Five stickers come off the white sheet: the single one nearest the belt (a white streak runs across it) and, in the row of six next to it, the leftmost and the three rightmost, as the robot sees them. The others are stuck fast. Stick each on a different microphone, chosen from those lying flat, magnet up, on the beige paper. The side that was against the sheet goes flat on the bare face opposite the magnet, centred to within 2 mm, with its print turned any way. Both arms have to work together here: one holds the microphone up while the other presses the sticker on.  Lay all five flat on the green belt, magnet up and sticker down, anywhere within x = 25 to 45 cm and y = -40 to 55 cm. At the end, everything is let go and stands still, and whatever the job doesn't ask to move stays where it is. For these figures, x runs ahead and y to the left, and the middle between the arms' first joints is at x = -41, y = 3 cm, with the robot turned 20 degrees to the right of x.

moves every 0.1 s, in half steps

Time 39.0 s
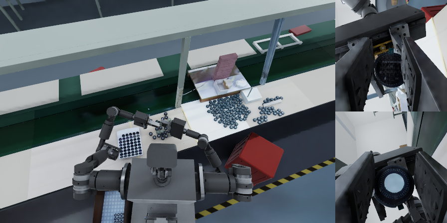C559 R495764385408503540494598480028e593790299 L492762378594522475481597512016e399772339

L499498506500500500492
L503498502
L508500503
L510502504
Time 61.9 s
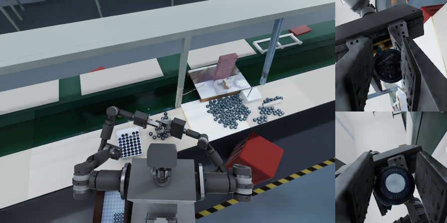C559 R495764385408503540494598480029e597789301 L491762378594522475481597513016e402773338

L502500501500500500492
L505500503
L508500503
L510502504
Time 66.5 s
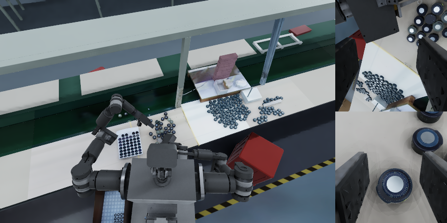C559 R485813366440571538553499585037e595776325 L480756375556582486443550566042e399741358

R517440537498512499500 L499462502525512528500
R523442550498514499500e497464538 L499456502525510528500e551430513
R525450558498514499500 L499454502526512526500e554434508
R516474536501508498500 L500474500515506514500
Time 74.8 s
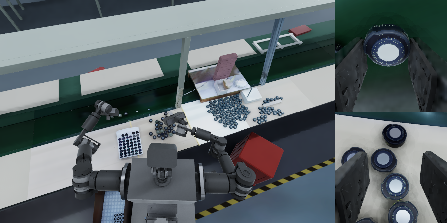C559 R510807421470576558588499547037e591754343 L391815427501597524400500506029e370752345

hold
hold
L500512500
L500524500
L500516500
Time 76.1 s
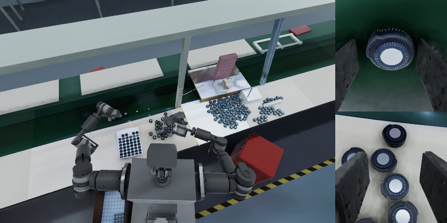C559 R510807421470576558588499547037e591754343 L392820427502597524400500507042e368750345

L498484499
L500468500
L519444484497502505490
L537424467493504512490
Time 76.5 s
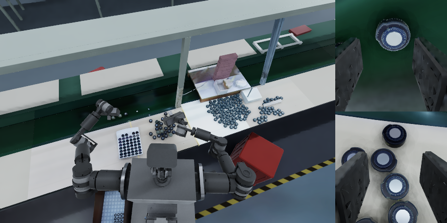C559 R510807421470576558588499547037e591754343 L394811424498597522400497507035e368746347

L548426457493506515500
L557434451494506513500e511466521
L560442445493506512500e521470523
L561444444493506512500
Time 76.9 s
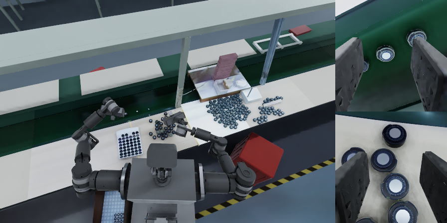C559 R510807421470576558588499547037e591754343 L405798415491598519401489510034e372741351

L564446443492506514500
L563446440492506514500
L536472466495504508500e534496514
L508498491e512506503
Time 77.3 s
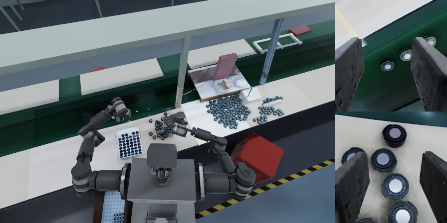C559 R510807421470576558588499547037e591754343 L417787406484598515403482515034e382738356

L499506494
L498504496
L497504498
L498504496
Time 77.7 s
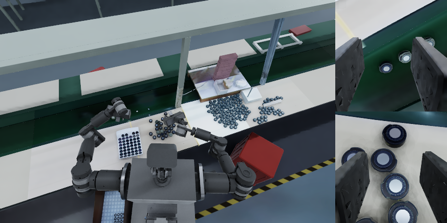C559 R510807421470576558588499547037e591754343 L417787405484598514403481515034e382739356

L499504497
hold
hold
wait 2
L511514493497502501500e512510500
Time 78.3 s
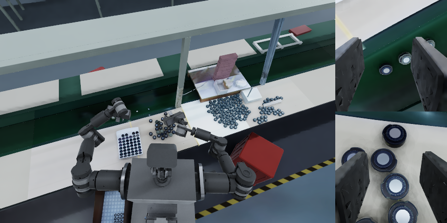C559 R510807421470576558588499547037e591754343 L417788405483598514403481515034e383740355

L538546469492504509500e546536502
L568578444487506518500e585564499
L590586424486508519500e609578488
L596574414488510519500e615576475
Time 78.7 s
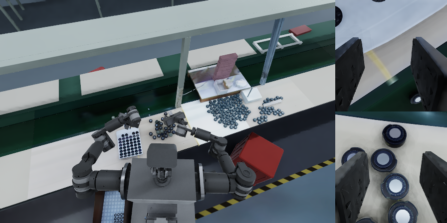C559 R510807421470576558588499547037e591754343 L432803392472596507407471521034e399751354

L584552422493510515500e599560470
L554528451496506510500e561534477
L522510480e524512491
L505502496
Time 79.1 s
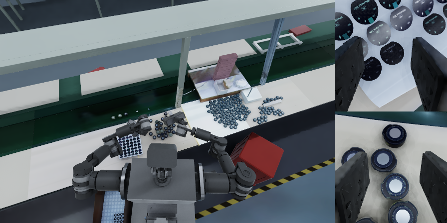C559 R510807421470576558588499547037e591754343 L442809383466594505409466526034e411759350

hold
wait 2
R500512500502500501500 L494508501
R501524503503500502500 L492518502
R502528501503500502500 L489520503
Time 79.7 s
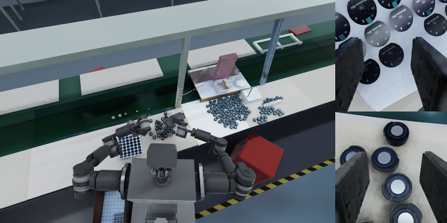C559 R509809421469575558588500547037e591756342 L441810383466594505409466525034e411759350

R502528501505500503500 L489520503
R502522501e497528482 L492516502e505522484
R502518501506500501500e499532478 L493514500500498500500e509526482
R498520499508500505500 L496516500
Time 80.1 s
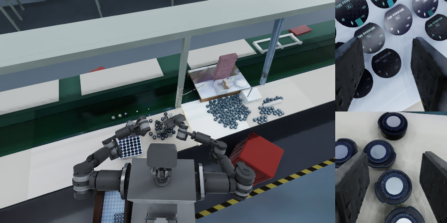C559 R510814422467571562588500547037e592762338 L439814384466594505409466524034e410763348

R499516497 L496512500
R500510500 L497508501
R500504500 L500506500500498500500
R500502500 Le511510490
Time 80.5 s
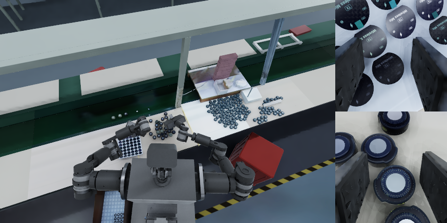C559 R510816422467570563588500547037e592763337 L438816384466594505409466524034e410764347

R500502500500500500485 L500502500500498500484e511512490
R500502500500500500485 L500502500500498500484
R500500500500500500492 L500500500500500500495
R500500500500500500493 L498500499500500500495
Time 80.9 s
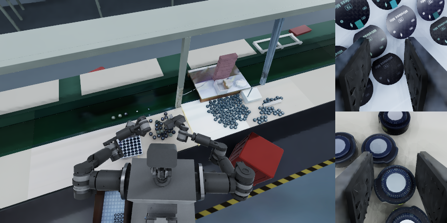C559 R510816422467570563588500547030e592763337 L438816384466594505409466523023e411765346

R500484500500500500493 L501486494500500500495
R500468500 L503470488500500500505
R498466499492502514490 L505468492496500483500
R498470496485504528490 L507472497494502468500
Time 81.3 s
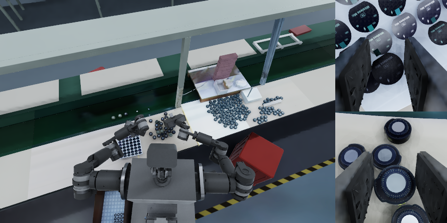C559 R509812421464571561588505547029e594762338 L440812382471596503407472524023e411765346

R497466493483504532490e526510493 L510468499493502465500
R496460491483504532490 L517462496492500464500
R493460484482506533490 L522460495492500464500
R493462481480506532490 L525458497493500465500e474492505
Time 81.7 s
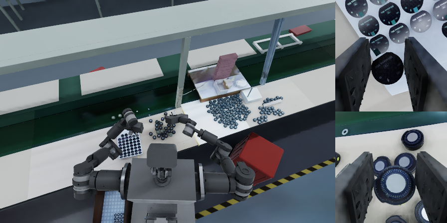C559 R508802419447567552585536540029e600764336 L444803381502600497403502525023e405766345

R491460480481504531490 L528458496493500465500e474492505
R492458479483504532490 L531458496493502462500
R491460476482506533490 L535458496493502462500
R489460472480506532490 L538458495493500465500
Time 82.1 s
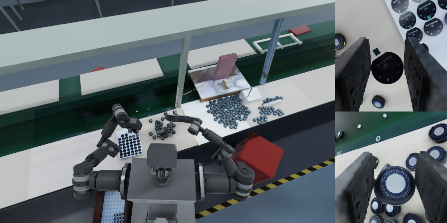C559 R506795414435560546575558531029e605766334 L449795380525596492407527525023e401765346

R489460469483504532490 L541458495493500465500
R489460469483504532490 L544458494493502462500e495502497
R487460468481504531490 L546458494493502462500e496504495
R486458465483504532490 L546458494493502465500
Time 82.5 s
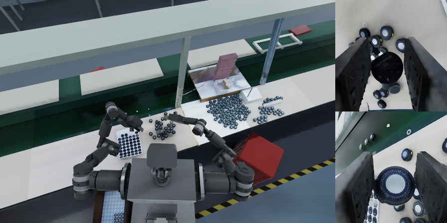C559 R503784406422547540557580518029e607771329 L460784379553583486420555523023e402766344

R487460464482506533490 L549458493493502465500
R486460463480506532490 L552456492492500464500
R485460460483504532490 L555456492492500464500
R486460458483504532490 L557456491494502464500
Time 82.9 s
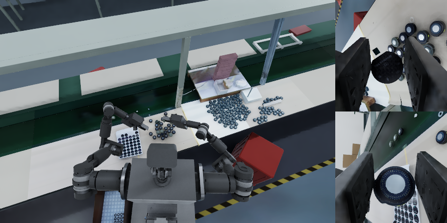C559 R500776399414534538539592506029e608776323 L470776378571568482436574521023e405768343

R484460457480504532490 L559456492493502462500e503514488
R483460456483504532490 L562456491492500464500e500516486
R483462459483504532490 L556462493493500465500
R485466460483504532490 L552466492493502465500
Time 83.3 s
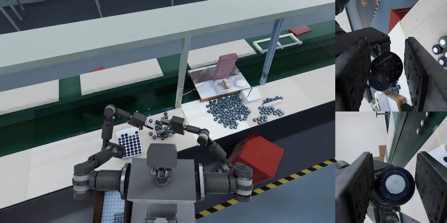C559 R496767388409515537512599489029e606784312 L485765376588541478462591517023e408772339

R489474469483506532490e474530444 L539472494492500464500
R490482478480506532490e474526446 L529478495492500464500e490524475
R495492490488502519490 L515490498496500481500e479514489
hold
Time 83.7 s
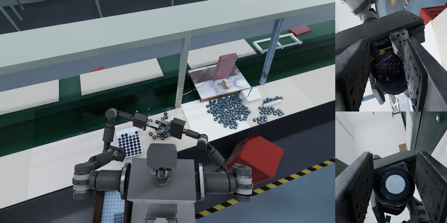C559 R494764384408503539494598479029e602788304 L490762375595522476481597512023e409776335

hold
hold
hold
L496504510
L496506518
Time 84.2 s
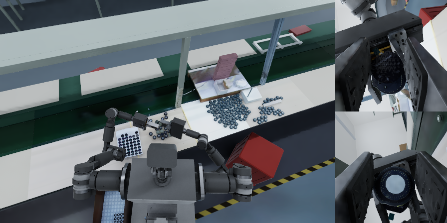C559 R495763385408503540494598479029e602788304 L490762376594522475481597512023e408775335

L503504514
L512502507e480494509
L513502506e478494510
L510504504
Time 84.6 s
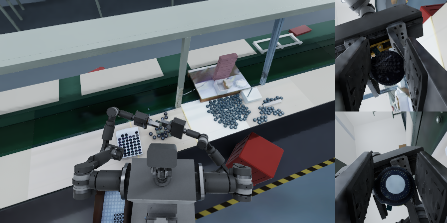C559 R495764385408503540495598480029e602788304 L492763378595522476481597512023e405774337

L508502503
L508500503
L505502503500500500515
L502502501500500500515e482496506
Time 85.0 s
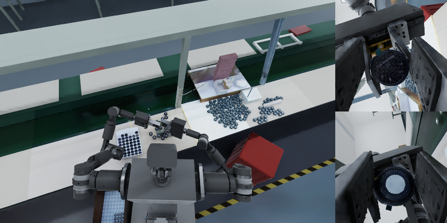C559 R495764385408503540495598480029e602788304 L493763379595522476481597513035e405773338

L500500500500500500505e478496505
L497500498
L490498496
L483498494
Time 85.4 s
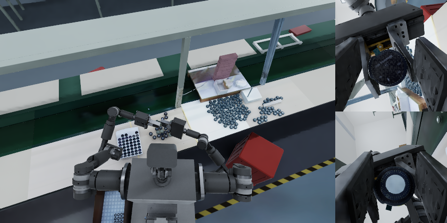C559 R495764385408503540494598480029e602788304 L493763378595522476481597513038e403773338

L488498497500500500473
L494498501500500500473
L499498502500500500492
L503500502
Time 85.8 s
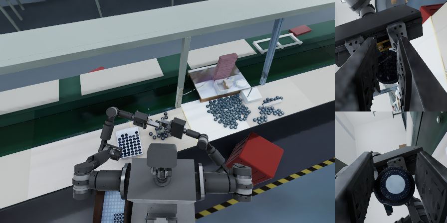C559 R495764385408503540494598480029e602788304 L491763378595522476481597512012e402773338

L508502503
L510502504
L508500503e494494506
L503500502e490496505
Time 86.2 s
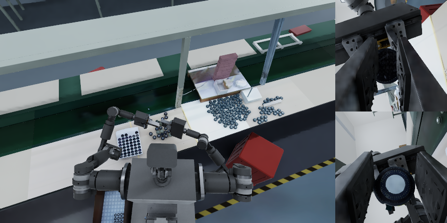C559 R495764385408503540494598480029e602788304 L492763379595522476480597512012e402773338

L492500497
L485498493
L475488487500502500530
L467478484500500500530
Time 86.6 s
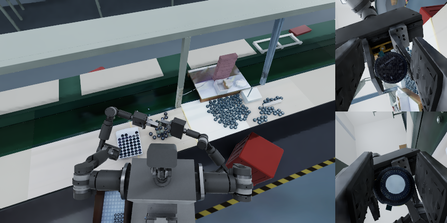C559 R495764385408503540494598480029e602788304 L488761377595522476481597513038e399773338

L459470482500500500509
L451468481
L471482489
L494496499
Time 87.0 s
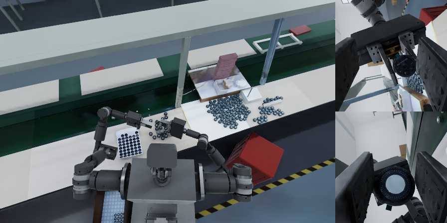C559 R495764385408503540494598480029e602788304 L481756374595522476481597513042e394773337

L500500500
hold
R489510488508496491490e498498503
R456542461526486469490e494492517
R430582435550472442490e488486535
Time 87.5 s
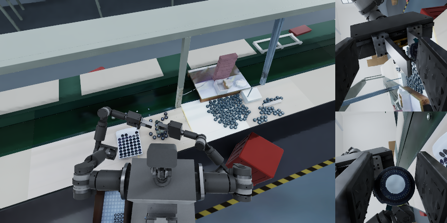C559 R490767381407509535506599488029e602787306 L481756374595522476481597513042e394773337

R428616420571462420490e482478548
R446638424585456409490e480474551
R479640447593452407490e477470552
R509622475590452412490e478470547
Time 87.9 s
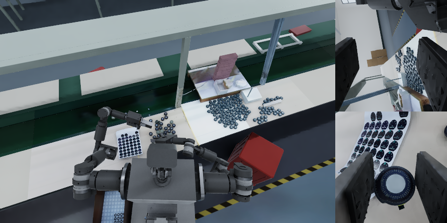C559 R480799365422557526558552563029e597781317 L481756374595522476481597513042e394773337

R525594497581458423490e479472541
R529560511563468440490e483478532
R520530513537482464490e488486519
R507508507515494488490e496494507
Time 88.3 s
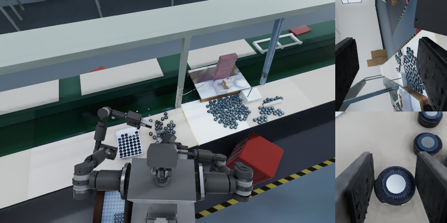C559 R484810366440571537553501585029e594777323 L481756374595522476481597513042e394773337

hold
hold
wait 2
R500512500 L498502499511504512500
R500522500 L498502499523510524500
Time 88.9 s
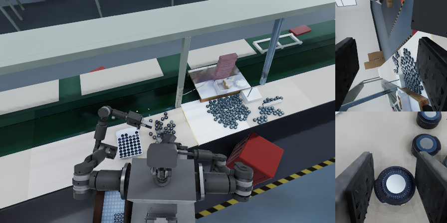C559 R484812366440570538553499585029e594777323 L481756374592529475475595518042e394770339

R501520498 L499500502525510528500
R500516500e510492511 L499500502524510526500
R500512500e509488515 L499502502524512526500
R502508501 L499500502526512526500
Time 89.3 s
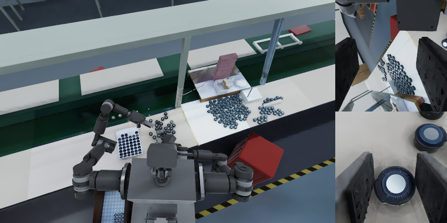C559 R484815366440570538553499585029e595776324 L481757374582552475459583538042e394760348

R502502501500500500514 L497500501526510526500
R500500500500500500508 L497502501525510528500
L499502502525512528500
L499500502525512528500
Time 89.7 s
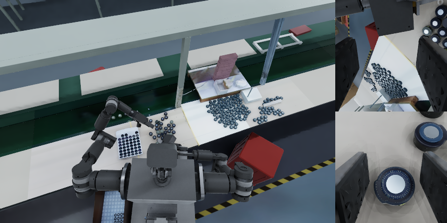C559 R484815366440570538553499585037e595776324 L480758374567572481447564556042e396749354

R500486500 L499492502525510528500
R500472500e499484521 L499484502525510525500
R509456515498508499500e496478526 L499472502526512526500
R518442532498514499500 L499464502525512528500
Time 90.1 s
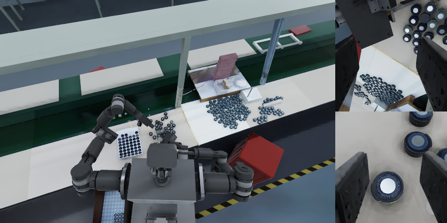C559 R486810368442571539555499584037e595774327 L480755374551585490443543570042e401738359

R509464520500508500500 L499478502514506516500e532464508
R502492504 L499494502e516498501
hold
hold
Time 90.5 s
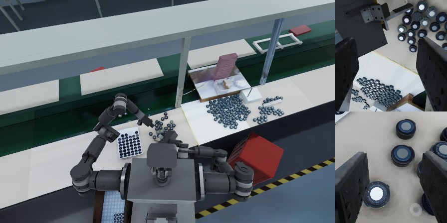C559 R487805371443571542558499581037e594772329 L480752374545589494442534574042e405733360

hold
R503504514498506499500e496498502
R520514550496522495500e488488511
R542522595493542493500e481476523
R561520625493556493500e474466531
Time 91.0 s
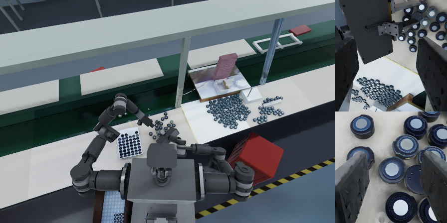C559 R494809385456575550576501565037e591768332 L480752374545589494442534574042e405733360

R577512637495564492500e468460532
R587498632496566495500e468458529
R585488614499562497500e471460527
R569484586503548499500e477468518
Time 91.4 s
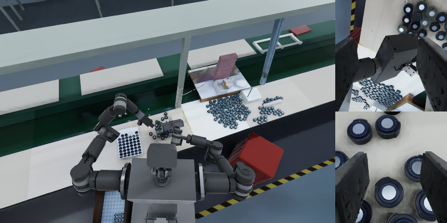C559 R512808412486577563597499523037e585760338 L480752374545589494442534574042e405733360

R542484550503528499500e486482510
R514494516502510501500e495492504
hold
hold
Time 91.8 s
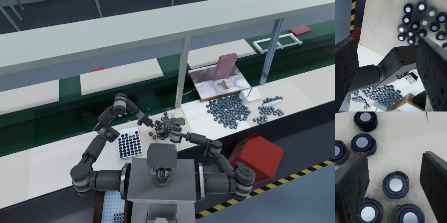C559 R515807416491576564599500514037e584758339 L480752374545589494442534574042e405733360

hold
hold
L502508501e501506498
L501532506502500504500e505518496
L502562508504498509500e510536492
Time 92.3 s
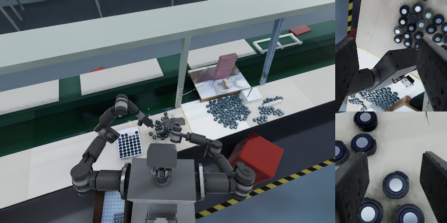C559 R515807416491576564599500514037e584758339 L479755375544590495441533573042e405735360

L505586508506498513500e517550487
L504604505507502516500e521562482
L504614498508504517500e523570474
L506618490511504516500e523576467
